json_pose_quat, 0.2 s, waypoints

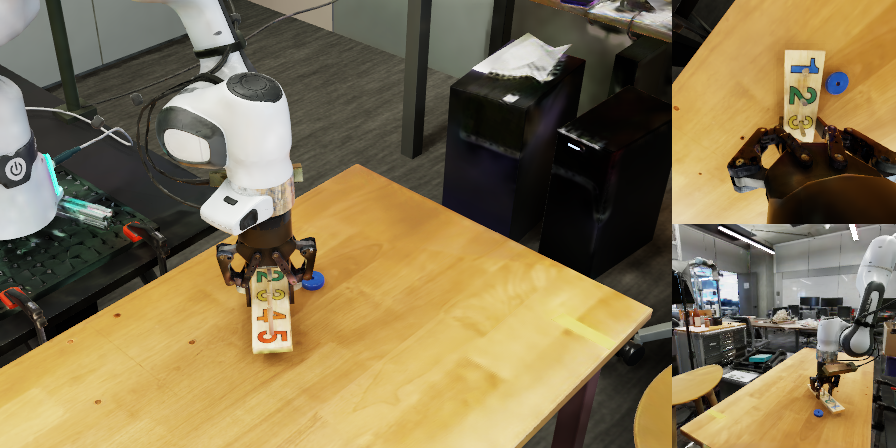R 430 168 32, 1 1 -100, 65 76 1, 55. Camera 1215 -488 898, -57 58 -58, 71 70 0
{"arm": {"position": [0.430, 0.168, 0.032], "rotation": [0.004, 0.344, 0.939, 0.005], "gripper": 0.055}}

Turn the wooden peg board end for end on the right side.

{"arm": {"position": [0.424, 0.119, 0.051], "rotation": [-0.003, 0.439, 0.898, 0.000], "gripper": 0.021}}
